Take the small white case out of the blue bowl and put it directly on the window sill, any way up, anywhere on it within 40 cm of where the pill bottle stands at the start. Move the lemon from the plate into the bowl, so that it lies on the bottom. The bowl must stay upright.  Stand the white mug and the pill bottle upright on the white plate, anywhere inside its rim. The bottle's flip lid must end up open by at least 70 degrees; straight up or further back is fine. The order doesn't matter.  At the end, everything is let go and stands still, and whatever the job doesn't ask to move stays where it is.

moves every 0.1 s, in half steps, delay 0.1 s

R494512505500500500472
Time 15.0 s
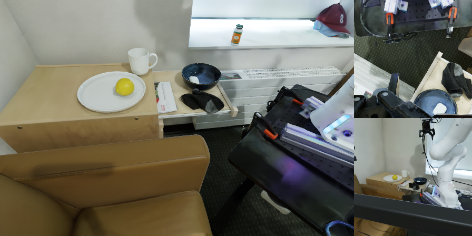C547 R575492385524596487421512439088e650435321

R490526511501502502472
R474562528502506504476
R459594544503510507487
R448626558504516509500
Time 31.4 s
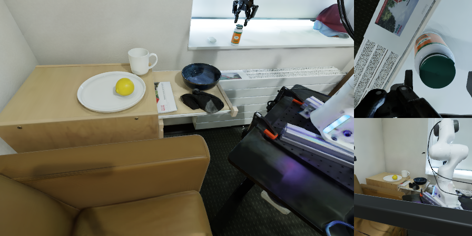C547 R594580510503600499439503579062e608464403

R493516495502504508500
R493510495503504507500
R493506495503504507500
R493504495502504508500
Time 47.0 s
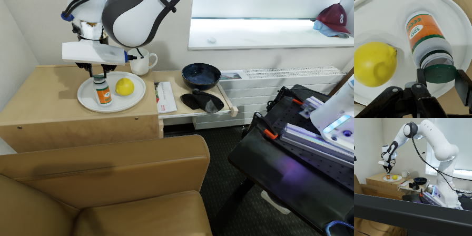C547 R439583378474595517405477480038e562473356

R522504490435498513490
R522506490435496513490
R521506488435496513490
R514506489434498516490
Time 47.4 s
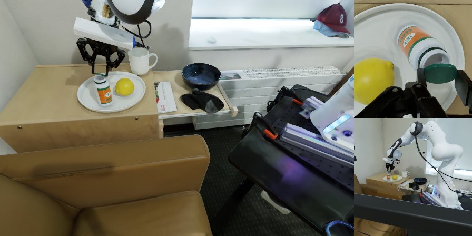C547 R440582379467593487407465488038e567473371

R511506490434498516490
R509506491434498516490
R509506491434496516490
R508506489434496514490
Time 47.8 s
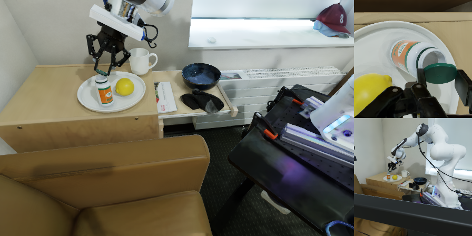C547 R441582380459584465410456499038e572477385

R506506490432494515490
R502504490430494516490
R502504490434496516490
R500504491439496516490
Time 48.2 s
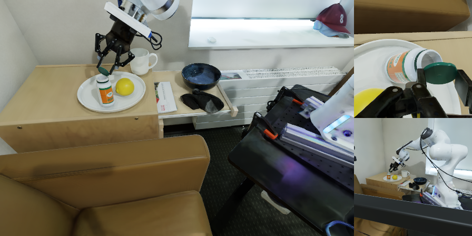C547 R442582381454567442414451513038e577487397

R499504489449496513490
R498504487457496512490
R499506485470496508490
R500506487480496505490
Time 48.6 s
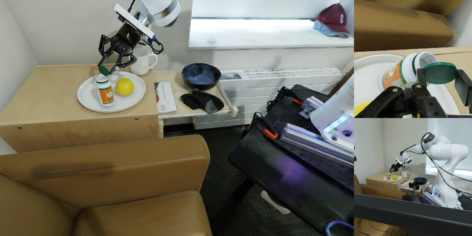C547 R442582382450550429417450524038e580498403

R501506488488496503490
R502506490492496502490
R503506492495496503490
R503506492495496503490
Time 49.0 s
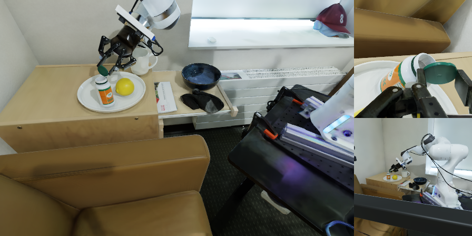C547 R442582381450546427417450526038e580501403

R503506492
R504506494
R504506494496498502519
R504506494496498502519
R504506494496498502519
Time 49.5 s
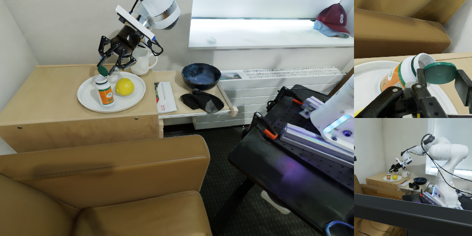C547 R442582381450546426417450526046e580501403

R504504494496498502512
R501496497
R499488498
R498486501
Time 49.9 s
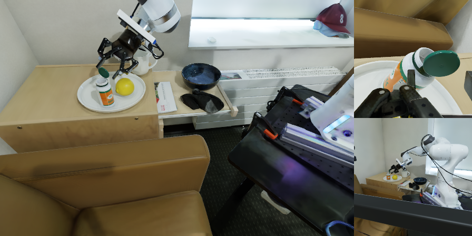C547 R442584380450544426417450526058e580502404

R498488501
R500492500
R500494500
hold
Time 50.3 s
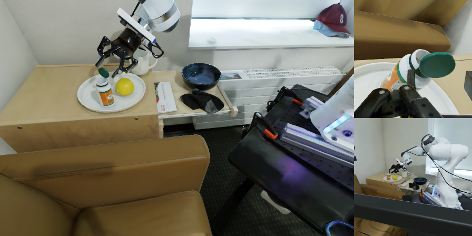C547 R442583381450543425418450526058e579502404

hold
R509494509
R517488521
R541478549504500494531
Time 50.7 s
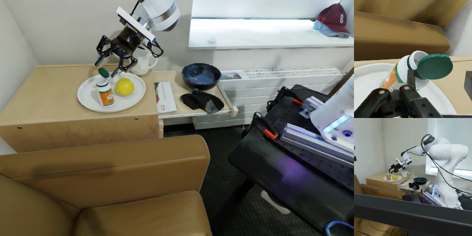C547 R442582381450544425418450526058e580501404

R564470573505502491531
R584478582520510473527
R598492575536516454518
R589514546548520439508
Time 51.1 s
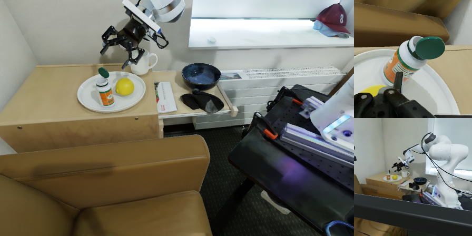C547 R448579391450549428416452526085e582495404

R574532524558522432500
R548554503561524433500
R529570491559522438500
R514572487547518455500
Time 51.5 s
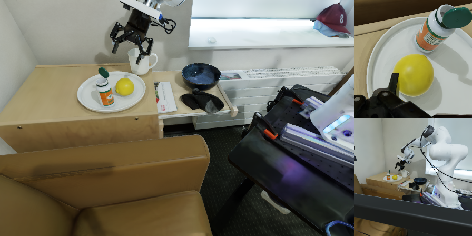C547 R457582396465577447406475525088e581479396

R507570488534514468500
R508556498520510482500
R511544508513508489500
R509530514509504496500
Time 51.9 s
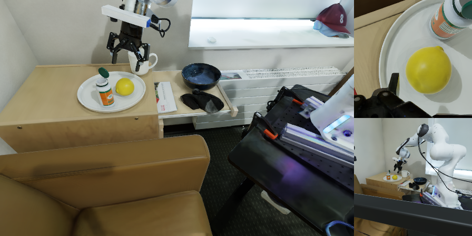C547 R457588393477589462405487527088e574475385

R505524511506504499500
R504522505
R503520501
R505520496
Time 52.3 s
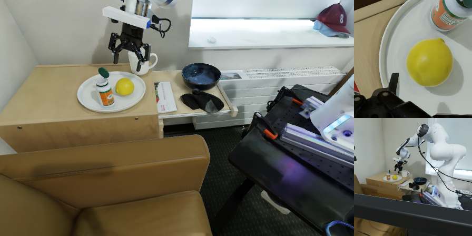C547 R458589395477590464405487528088e573475385

R504518494
R501512493
R498506496
hold
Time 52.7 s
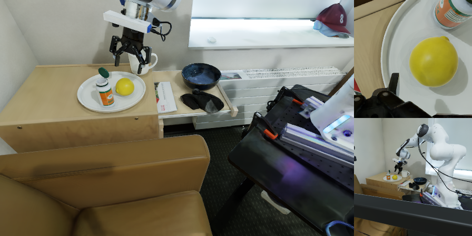C547 R458591394477591465405487529088e574476386

hold
hold
hold
hold
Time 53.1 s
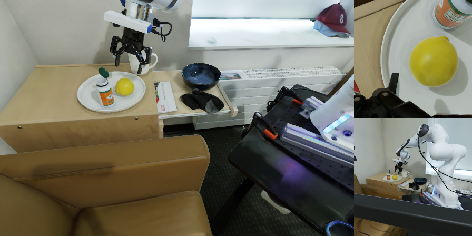C547 R458591394476591465405487529088e574476386

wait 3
R496512497
R493524495
R487548486
R478568482
R474576477
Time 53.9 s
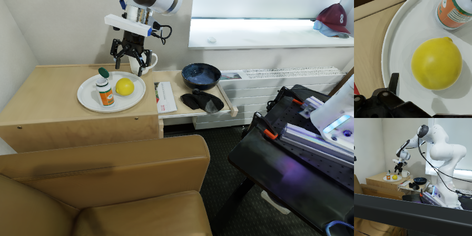C547 R458596393477590464405487529088e572479386

R472576478
R474566483
R478554491
R481536498
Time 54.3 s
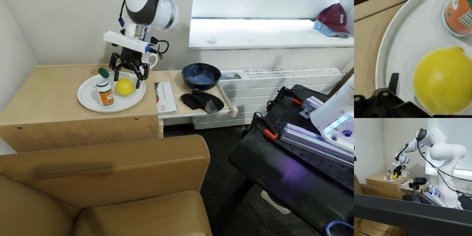C547 R456605389476590463405487529088e569485386

R485526501
R488516503
R491510504
R492506506
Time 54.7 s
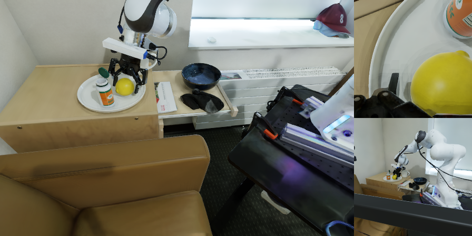C547 R454609387476590463405487529088e567488386

R495504507
R495504507
R495504504
R498504501502498499460
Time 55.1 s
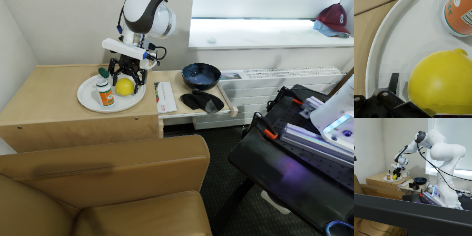C547 R454609388476590464405486529088e567489385

R500502500502500499460
R500500500499500498460
R503500501499500498460
R502500499499500498460
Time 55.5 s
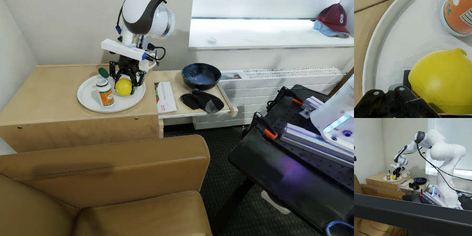C547 R453610388476591465405486528064e566489385

R504500498499500498460
R504500498499500498460
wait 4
R506486504
R511472510
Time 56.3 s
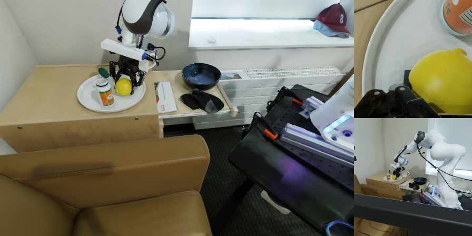C547 R453610388477591465405486528064e566489385

R520436524
R528402535
R531394536
R534398528
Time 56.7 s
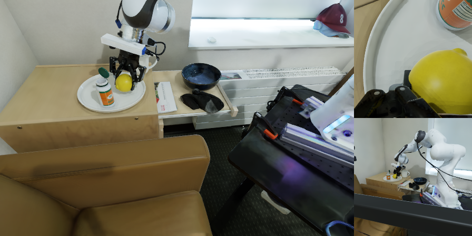C547 R454603393477591466405487528064e568486385

R531428509
R526456494
R520474486
R516482483
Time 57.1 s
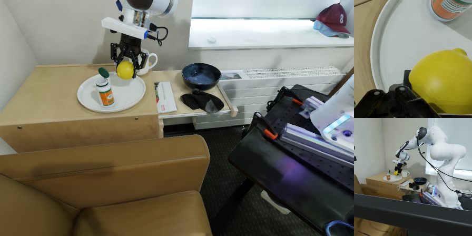C547 R456596396478592466405487528064e571480385

R514484487
R510486493
R504490498
R501496502
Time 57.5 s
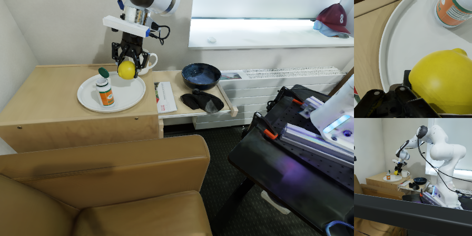C547 R458594394478591465405488529064e572478385

R496500502
R495504503
R492504502
R492504502
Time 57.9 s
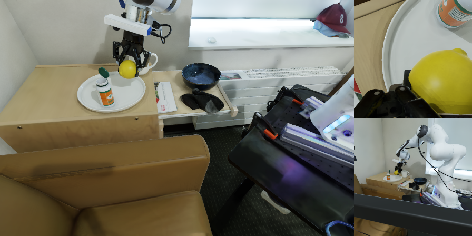C547 R458593394478591465405488528064e573477386

R492504502
R494504501
R496504500
R496504500
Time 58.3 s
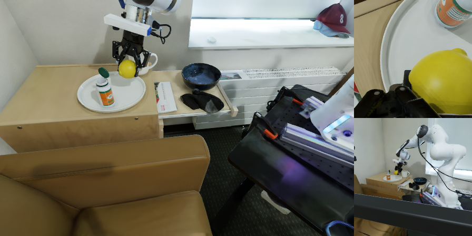C547 R458593394477591465405487528064e573477386

R496504500
R496504500
R496504500
R496504500
R496502500
R496500500
R496500502
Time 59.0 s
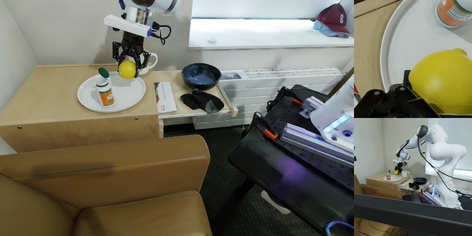C547 R458594394477591465405487528064e572477386

R496500502
hold
hold
hold
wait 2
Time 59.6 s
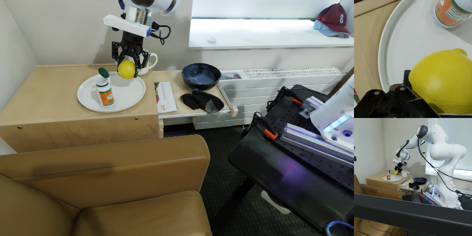C547 R457594394477591465405487528064e572478386

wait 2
R509486505500498500490
R517472507502494499490
R553454523508482498490
R592436535513472496490
R645444552519458493490
R687456566526446490490
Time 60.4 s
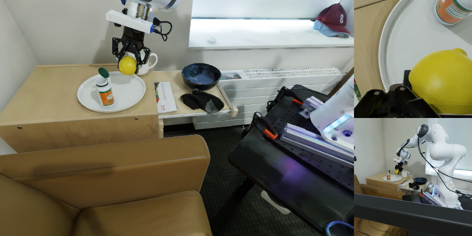C547 R460590398477591466403483520064e575475386

R714474571532438489490
R724484570536432487490
R726488564539430488490
R723486562540428490490
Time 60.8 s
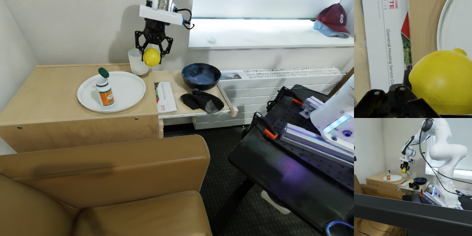C547 R487588411489596475403485484064e586461386

R716484561539430493490
R714484562539432493490
R707502561537438493490
R701522559535440494490
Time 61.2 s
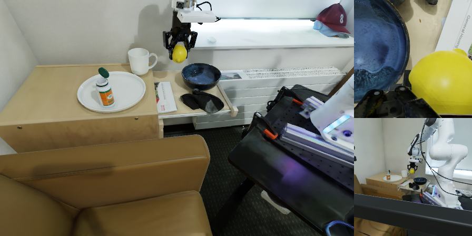C547 R510588421496599488412491454064e595453384

R663570539524458495490
R624612523513474496490
R576626506508486498490
R536630496504492500490
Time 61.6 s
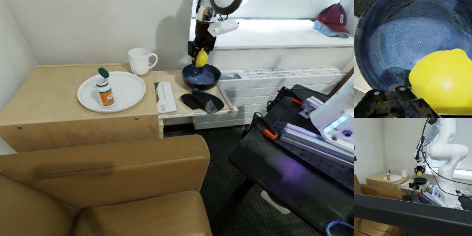C547 R532598429500600499422499438064e600450384

R513606494503494501490
R502582495
R496552500
R495530504
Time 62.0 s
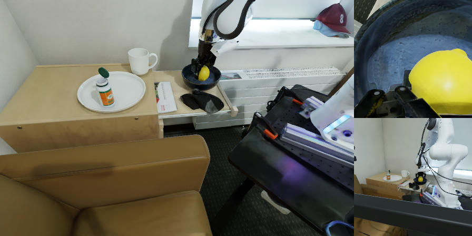C547 R536615428500600498424498435064e595459391

R498516505
R500508504
R504504503
R503502501
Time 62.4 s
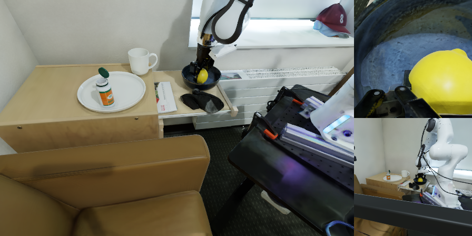C547 R535617428500600498424498435064e594461392

R504502500504500498521
R504502498504500498521
R504502498504500498521
R504502498504500498513
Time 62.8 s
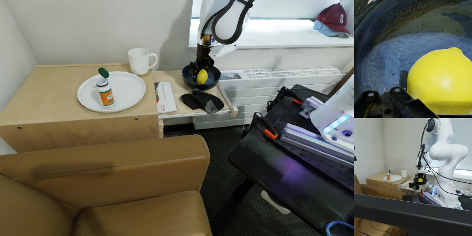C547 R535617428500600499424499435077e593461392

R504500498
R505500497
R505500497
R505500497
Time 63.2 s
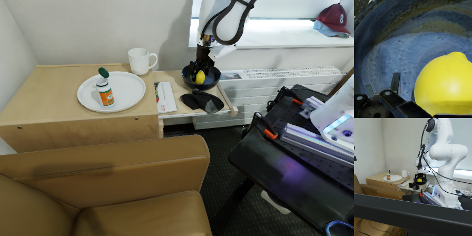C547 R535617429500600500424500435085e593461392

R504500498
R503500496
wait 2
R502482499
R500466500
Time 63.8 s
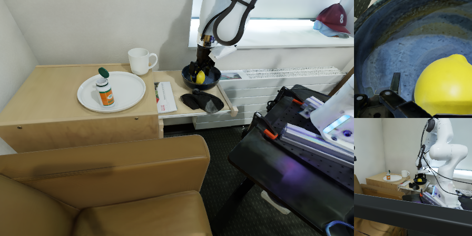C547 R536618428501600500424500435085e594460392

R500418500498496501500
R501374497498494501500
R505330496496490500500
R510302493495486498500
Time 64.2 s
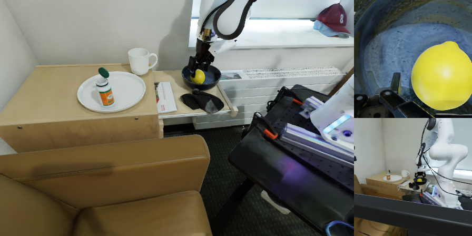C547 R533610429498600501424500434085e596456389

R481304498493482499460
R450318502493478499460
R401372510491478500460
R361422520489478501471
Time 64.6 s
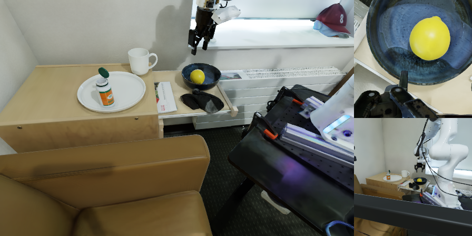C547 R526580432498600502430500428061e604446380

R331470528487478500481
R312502535485480501491
R303520542485480501500
R301526551487480500500
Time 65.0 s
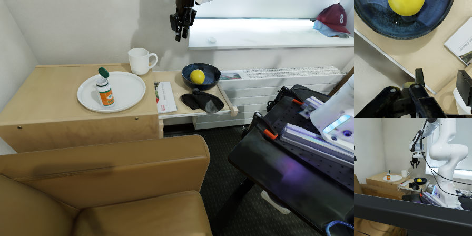C547 R502573435496600500437498422042e596452383

R312526557490482498500
R321524557490486498500
R357520549492488497500
R390516539492492497500
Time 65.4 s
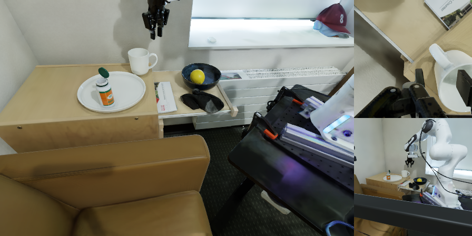C547 R480575441496600498441496419042e584467390

R432510530495494498500
R464504522495494498500
R485500514495494498500
R495496509495494498500
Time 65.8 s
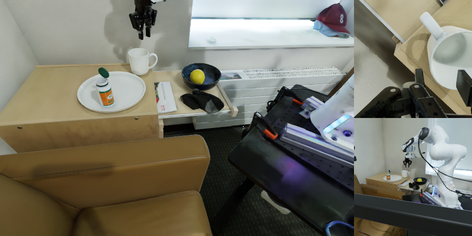C547 R469577444495600497442495418042e575481391

R500496504495494498500
R500496500494494496500
R499498498495496498500
R496498497
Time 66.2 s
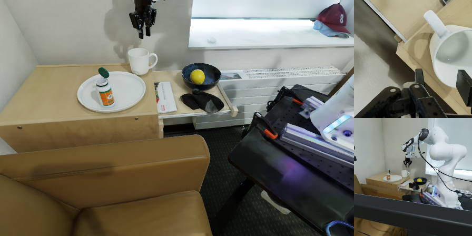C547 R470577446497600496444495417042e574483392

R496500495
R497500495
R497498495
R499498494
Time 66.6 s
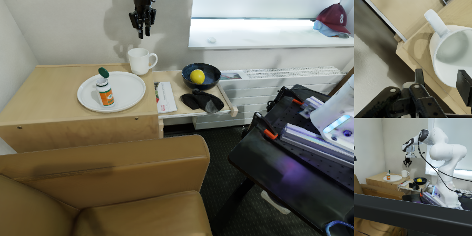C547 R469577446497600496444495417042e574484392

R500498496
hold
hold
hold
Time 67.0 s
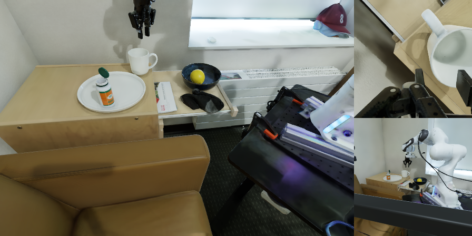C547 R469577445497600495444494417042e574484392

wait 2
R502516499
R501532497
R500562496
R499588494
R495594498
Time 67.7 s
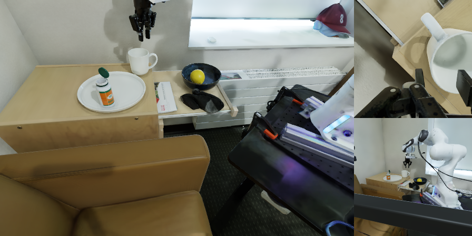C547 R469581444498600493444493417042e573486392

R492592502
R489570505506500504500
R488550508508500503500
R489528510508500503500
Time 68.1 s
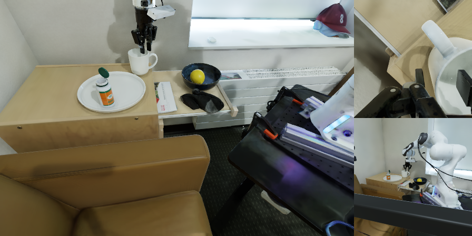C547 R470594442498600491444491418042e572491393

R487516511508498503500
R488508512508498503500
R488506512508498503500
R488506512508500503460
